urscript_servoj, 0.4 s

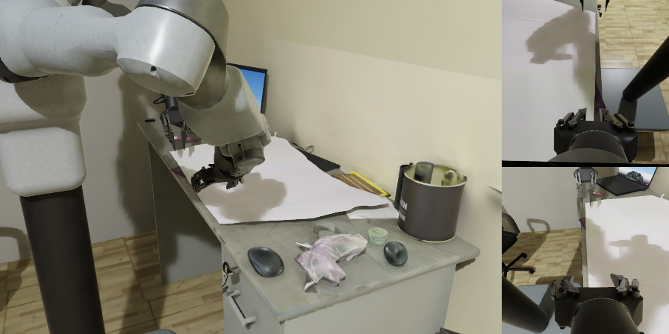R joints 37 26 -102 113 57 -4 -30, 349 -56 67, 0 74 -67, 100 -3 -3, 78. L joints 109 24 -45 -102 -44 -2 48, 353 292 65, -4 -50 -86, -100 0 4, 30. Camera 57 -1000 516, 36 86 -37, 92 -39 -1
servoj([0.6446, 0.4604, -1.7859, 1.9695, 0.9988, -0.0730, -0.5316]) # right
rq_move(33) # right
servoj([1.8989, 0.4204, -0.7771, -1.7828, -0.7736, -0.0327, 0.8370]) # left
rq_move(170) # left

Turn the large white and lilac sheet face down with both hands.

servoj([0.6330, 0.4752, -1.7833, 1.9655, 1.0049, -0.0709, -0.5271]) # right
rq_move(42) # right
servoj([1.9212, 0.4295, -0.7984, -1.7833, -0.7725, -0.0372, 0.8353]) # left
rq_move(168) # left
